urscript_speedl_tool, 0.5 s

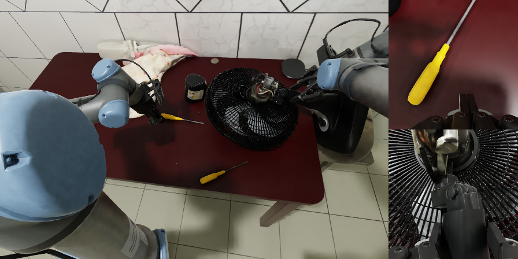R 314 588 514, -63 76 11, 18 0 98, 49. L -182 670 485, 33 94 9, 28 0 -96, 2. Camera 742, -7 84 54, 100 8 0

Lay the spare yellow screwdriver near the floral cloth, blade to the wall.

speedl(in_tool([0.000, 0.000, 0.000, 0.00, 0.00, 0.00]), a=5) # right
rq_move(230) # right
speedl(in_tool([0.031, -0.101, 0.011, -0.28, 0.00, 0.85]), a=5) # left
rq_move(111) # left
